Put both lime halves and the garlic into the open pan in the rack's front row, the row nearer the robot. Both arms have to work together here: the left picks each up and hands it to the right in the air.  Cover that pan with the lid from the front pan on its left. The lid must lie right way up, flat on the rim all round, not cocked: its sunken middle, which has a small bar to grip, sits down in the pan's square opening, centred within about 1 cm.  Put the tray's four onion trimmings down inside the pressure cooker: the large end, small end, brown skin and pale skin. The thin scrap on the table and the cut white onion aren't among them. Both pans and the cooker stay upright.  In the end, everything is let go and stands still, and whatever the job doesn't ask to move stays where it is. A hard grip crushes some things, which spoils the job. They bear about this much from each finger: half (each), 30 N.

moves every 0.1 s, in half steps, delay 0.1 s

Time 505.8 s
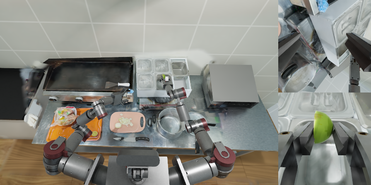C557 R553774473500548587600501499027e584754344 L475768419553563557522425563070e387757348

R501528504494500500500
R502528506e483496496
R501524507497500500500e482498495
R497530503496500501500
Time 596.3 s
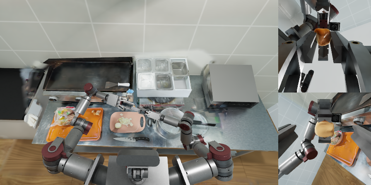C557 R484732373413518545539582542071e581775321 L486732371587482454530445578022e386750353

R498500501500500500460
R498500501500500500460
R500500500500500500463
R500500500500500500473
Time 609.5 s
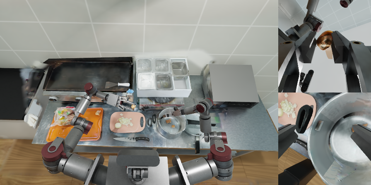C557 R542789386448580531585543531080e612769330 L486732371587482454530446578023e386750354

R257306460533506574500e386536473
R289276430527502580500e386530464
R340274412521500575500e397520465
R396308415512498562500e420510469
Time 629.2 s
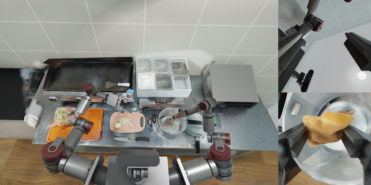C557 R568804381463592514590531531048e623766330 L486732371587482454530446579067e387751353

hold
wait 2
R496520495495502497490e493504501
R487574488481510490490e475514498
R481636472467516481490e455526494
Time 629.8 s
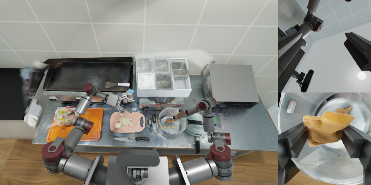C557 R568810381467594510592530525048e621768329 L486732371587482454530446579067e387751353

R485678452462518472490e440532489
R499684435466514464490e437532486
R513656430473508463490e444526488
R513596451483504475490e462514493
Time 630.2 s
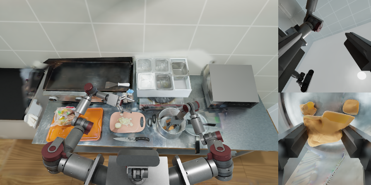C557 R569845369490599489599511509048e612772328 L486732371587482454530446579067e387751353

R504536480494500490490e482506497
R499508496
hold
hold
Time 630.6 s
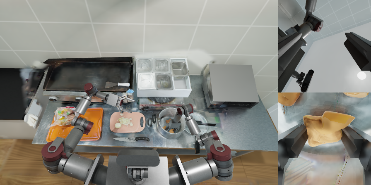C557 R569850366495599486600506508048e608774327 L486732371587482454530446579067e387751353

hold
hold
R500500500500500500514
R500498500500500500514
R500500500500500500512
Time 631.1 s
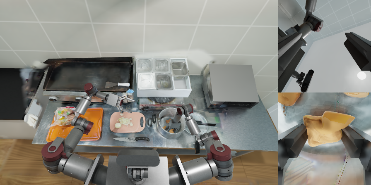C557 R569850366495599486600506508057e608774327 L486732371587482454530446579067e387751353

hold
R502456506
R505412514
R501396526509498508500
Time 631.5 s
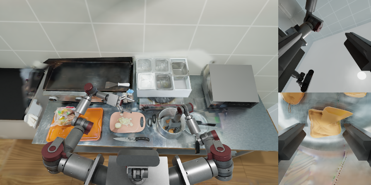C557 R569842367495599485599506509060e609772329 L486732371587482454530446579067e387751353

R502396530516494515500
R504404531520490520500
R502410533521490521500
R502414533523490523500
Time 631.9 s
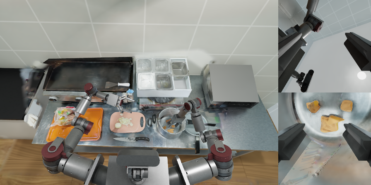C557 R568821374482598498597518517060e614768332 L486732371587482454530446579067e387751353

R501412534525488523500
R502412533524488521521
R501412531523488523521e548476500
R500450518513494512514e537484500
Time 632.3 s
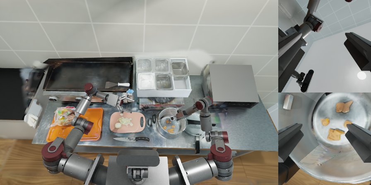C557 R567803380465593512590531530078e621766332 L486732371587482454530446579067e387751353

R507486508
hold
hold
hold
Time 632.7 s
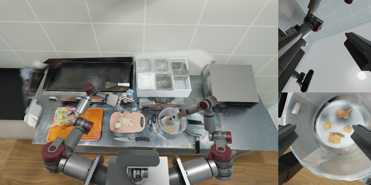C557 R568801381464592514590531531080e625764332 L486732371587482454530446579067e387751353

hold
hold
hold
hold
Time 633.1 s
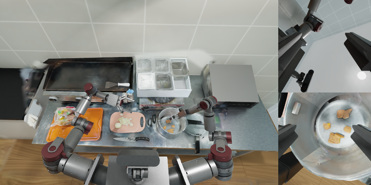C557 R568801381464592514590531531080e625764332 L486732371587482454530446579067e387751353

hold
hold
hold
hold
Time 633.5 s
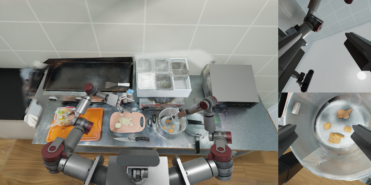C557 R568801381464592514590531531080e625764332 L486732371587482454530446579067e387751353

hold
hold
hold
hold
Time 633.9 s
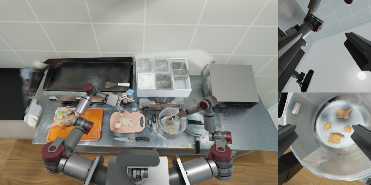C557 R568801381464592514590531531080e625764332 L486732371587482454530446579067e387751353

done
